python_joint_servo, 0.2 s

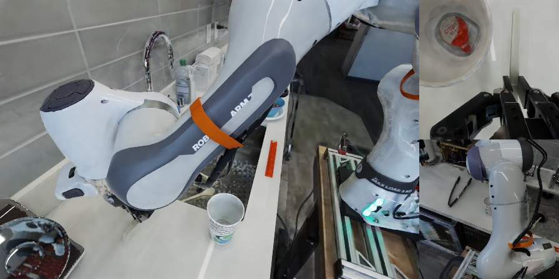R joints 41 40 -8 -93 -2 128 -49, 564 349 234, -2 -15 -99, -99 11 0, 14. Camera 321 553 692, 27 -75 -61, -92 -38 6
arm.servo_j([0.707, 0.697, -0.141, -1.631, -0.028, 2.238, -0.864])
arm.gripper.move(0.014)

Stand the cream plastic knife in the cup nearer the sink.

arm.servo_j([0.702, 0.693, -0.139, -1.634, -0.023, 2.241, -0.873])
arm.gripper.move(0.000)
